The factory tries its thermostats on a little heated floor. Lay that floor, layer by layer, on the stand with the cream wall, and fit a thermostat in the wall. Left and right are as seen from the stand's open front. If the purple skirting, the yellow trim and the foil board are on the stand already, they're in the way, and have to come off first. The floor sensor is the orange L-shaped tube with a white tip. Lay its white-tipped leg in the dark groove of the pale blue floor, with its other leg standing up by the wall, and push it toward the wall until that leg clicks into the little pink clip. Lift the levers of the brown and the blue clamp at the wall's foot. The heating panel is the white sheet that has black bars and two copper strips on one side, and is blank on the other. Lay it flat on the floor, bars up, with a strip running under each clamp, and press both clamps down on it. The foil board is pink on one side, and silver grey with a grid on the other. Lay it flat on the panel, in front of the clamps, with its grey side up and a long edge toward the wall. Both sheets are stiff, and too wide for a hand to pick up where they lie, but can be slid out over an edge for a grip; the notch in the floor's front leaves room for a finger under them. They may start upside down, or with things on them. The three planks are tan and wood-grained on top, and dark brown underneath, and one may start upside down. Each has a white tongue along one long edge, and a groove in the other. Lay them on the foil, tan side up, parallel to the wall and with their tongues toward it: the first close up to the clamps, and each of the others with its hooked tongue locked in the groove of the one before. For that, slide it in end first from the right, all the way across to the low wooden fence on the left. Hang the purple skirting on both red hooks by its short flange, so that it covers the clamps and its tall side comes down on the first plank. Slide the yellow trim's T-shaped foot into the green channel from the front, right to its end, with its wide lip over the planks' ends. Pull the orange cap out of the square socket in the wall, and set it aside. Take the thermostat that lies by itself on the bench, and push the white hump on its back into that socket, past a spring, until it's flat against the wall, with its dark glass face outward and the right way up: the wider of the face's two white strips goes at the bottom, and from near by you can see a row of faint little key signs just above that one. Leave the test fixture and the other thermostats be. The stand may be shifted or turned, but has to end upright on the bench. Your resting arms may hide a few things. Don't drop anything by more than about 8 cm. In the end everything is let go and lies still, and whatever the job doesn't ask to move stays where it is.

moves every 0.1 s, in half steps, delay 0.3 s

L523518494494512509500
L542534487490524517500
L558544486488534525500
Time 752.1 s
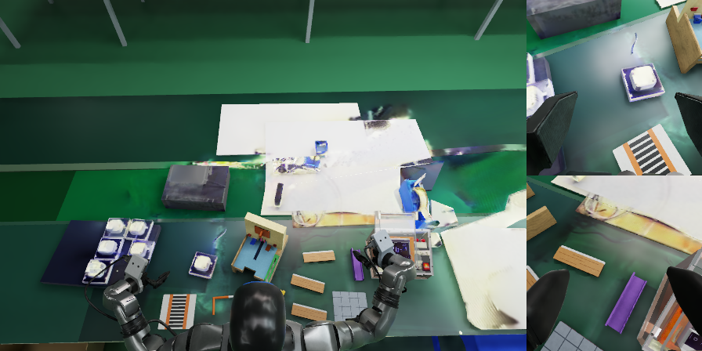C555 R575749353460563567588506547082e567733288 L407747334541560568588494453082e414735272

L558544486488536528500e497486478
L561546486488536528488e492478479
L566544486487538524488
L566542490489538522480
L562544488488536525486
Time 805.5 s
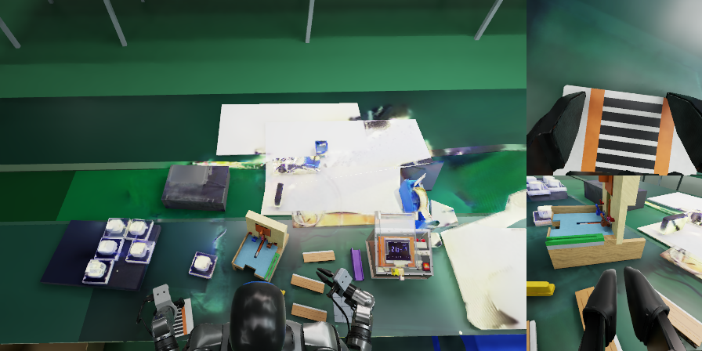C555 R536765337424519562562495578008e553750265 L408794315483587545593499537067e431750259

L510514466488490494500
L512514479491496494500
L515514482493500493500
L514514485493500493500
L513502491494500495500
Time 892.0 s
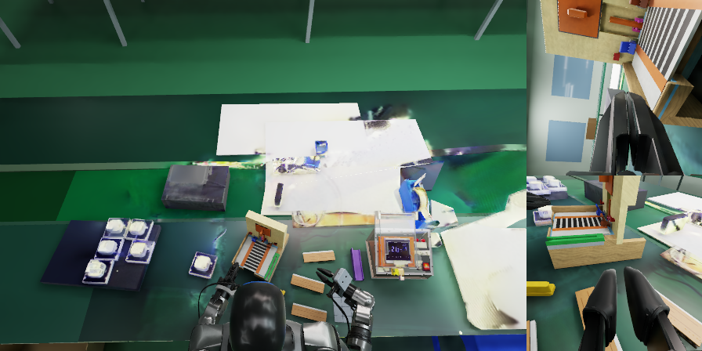C555 R536765337424520562562495578008e553750265 L467771347536511592516597482001e444757262

L463484545466486472505
L474488540466488472505
L489492532466488472500
L498496528466488475500
L509498523466488475500
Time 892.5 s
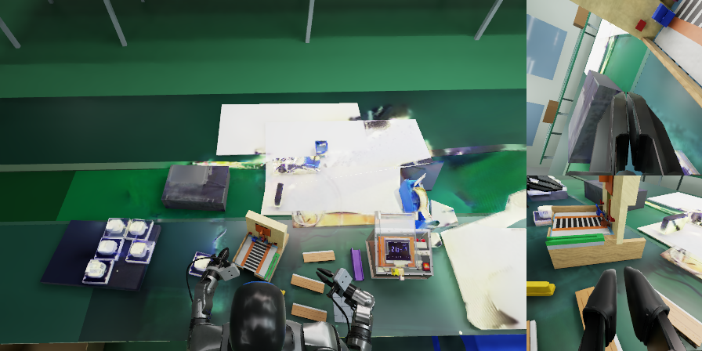C555 R536765337424520562562495578008e553750265 L458766358533527590537584461001e443758273

L515500521466490475500
L525502519466490475500
L531504517464492476500
L536506514464492476500
L540510511462492478500
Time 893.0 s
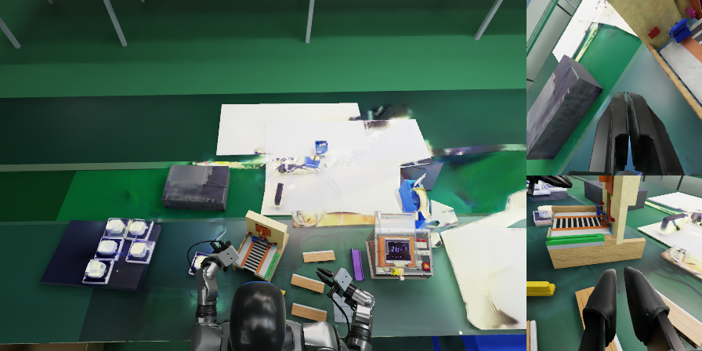C555 R536765337424520562562495578008e553750265 L461765363534544583556562445002e447759284

L543512509462492478500
L544510511463492479500
L541508510466492480500
L536508509471492483500
L527506508476494487500
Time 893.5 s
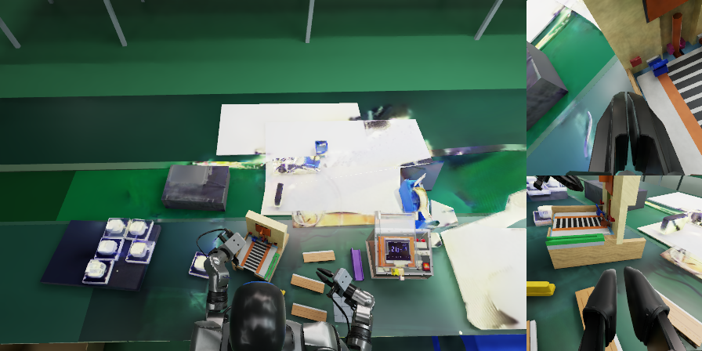C555 R536765337424520562562495578008e553750265 L471766366541558571568533434002e454757294

L516502506485496493500
L513500505489498495500
L515498507491498494500
L519494509490498492500
L519494509490496492500
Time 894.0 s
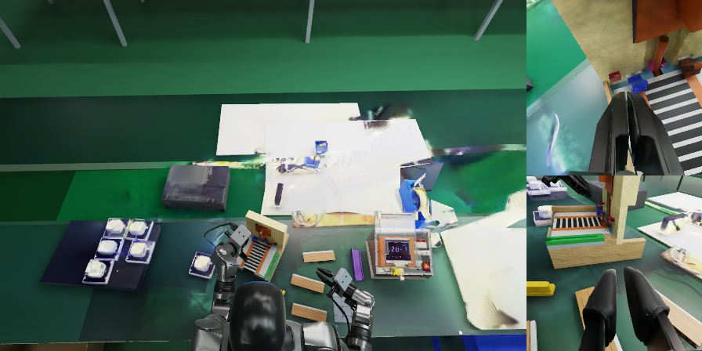C555 R536765337424520562562495578008e553750265 L477768367545565561574512433002e458754301

L516496509490496492500
L516496509491498494500
L510494508495498496500
L506492505
L503492505
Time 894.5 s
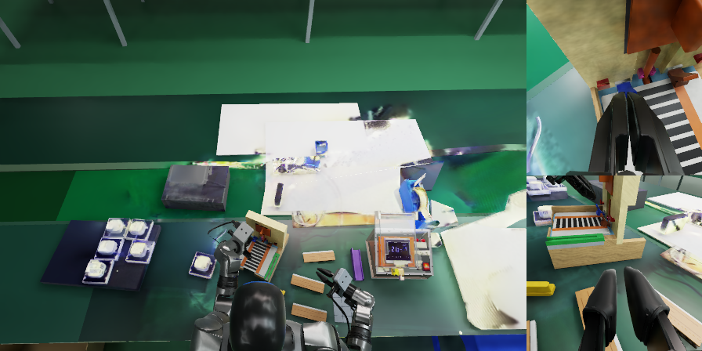C555 R536765337424520562562495578008e553750265 L481768367548568556575501434002e461752303

L503490508
L503490508
L503490508
L503492505
L501496502
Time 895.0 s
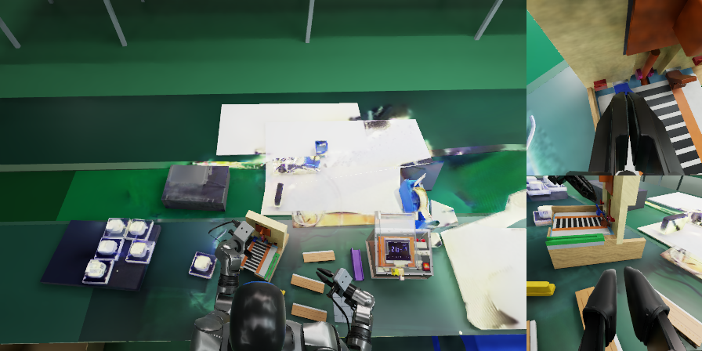C555 R536765337424520562562495578008e553750265 L481769367548568555576499435002e461752304

hold
hold
hold
hold
L501506502
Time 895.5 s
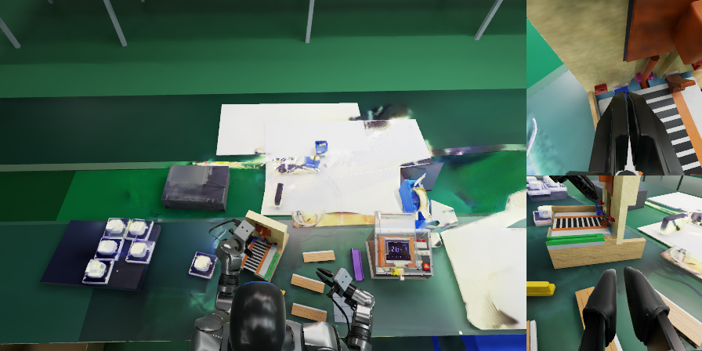C555 R536765337424520562562495578008e553750265 L482768368548568555576499435002e461751305

L501516502498500501500
L503524500
L502528499494500499500
L503520498
L502514496
L500514493
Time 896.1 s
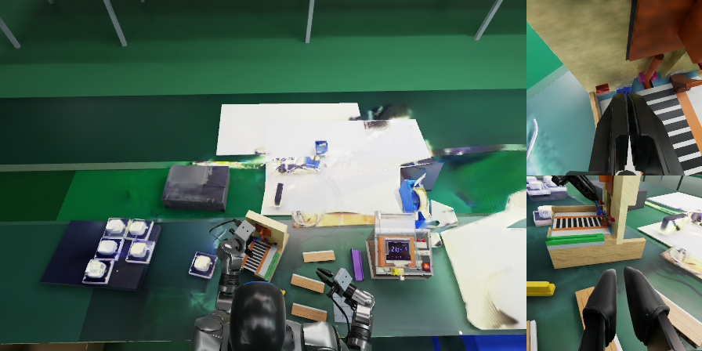C555 R536765337424520562562495578008e553750265 L482770368548568555576500435002e462751304

L496518488494500499500
L494524485492498499500
L492530481489498498500
L491534480487498499500
L492536479488498501500
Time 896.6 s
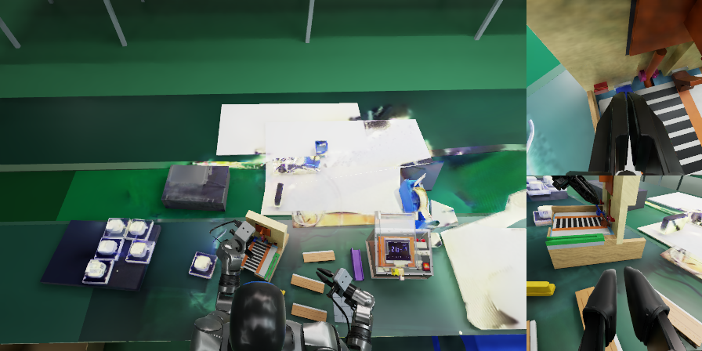C555 R536765337424520562562495578008e553750265 L482771368548568555575500434002e462752304

L493528483490498500500
L493528483490496500500
L494528485489496498500
L494528485489496498500
L493512480492498499500
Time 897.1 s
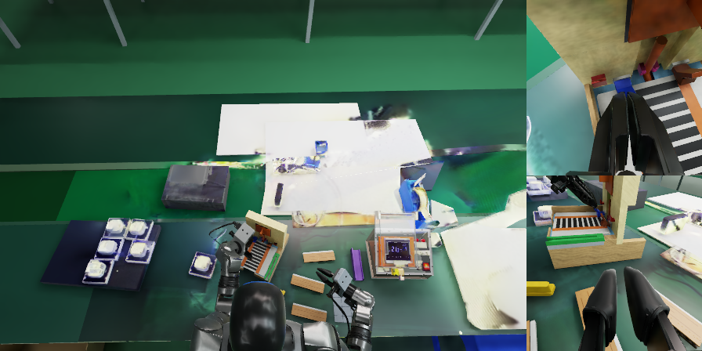C555 R536765337424520562562495578008e553750265 L481773367548568555575500434002e462752303

L492494479494500499500
L493478476499502498500
L493466483504502499500
L498476490
L498492494
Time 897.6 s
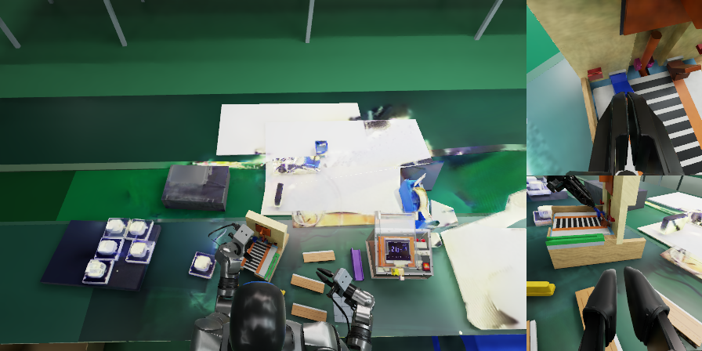C555 R536765337424520562562495578008e553750265 L481772365549569554576498435002e461753302

L498502497
L498504497
L498504497
L496504498
L498504497
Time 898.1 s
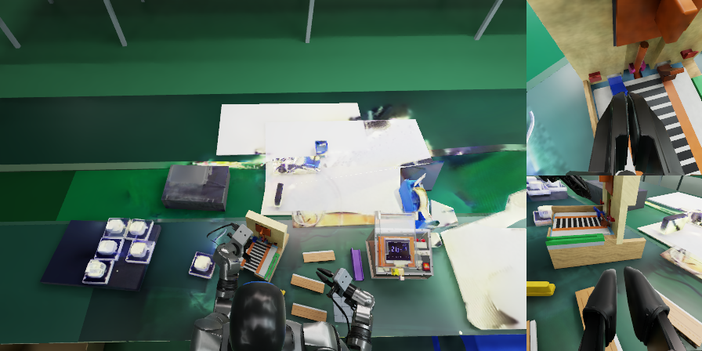C555 R536765337424520562562495578008e553750265 L481768364550567555575499434002e460753302

L498504497
L499504498
hold
hold
hold
